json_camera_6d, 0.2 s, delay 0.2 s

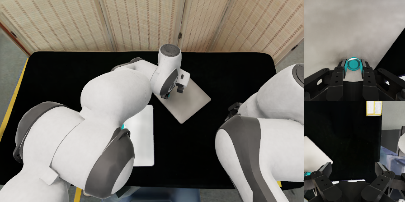R 243 106 557, 1 42 91, -4 91 -42, 85. L 77 -38 915, 4 42 91, -33 86 -38, 26. Camera 852, -2 -41 -91
{"right": {"position": [0.243, 0.106, 0.557], "rotation": [0.999, 0.035, -0.025, -0.042, 0.906, -0.422], "gripper": 0.085}, "left": {"position": [0.077, -0.038, 0.915], "rotation": [0.941, 0.287, -0.177, -0.335, 0.861, -0.384], "gripper": 0.026}}

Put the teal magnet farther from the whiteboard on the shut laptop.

{"right": {"position": [0.243, 0.106, 0.557], "rotation": [0.999, 0.035, -0.025, -0.042, 0.906, -0.422], "gripper": 0.085}, "left": {"position": [0.075, -0.046, 0.915], "rotation": [0.948, 0.277, -0.155, -0.316, 0.864, -0.393], "gripper": 0.000}}
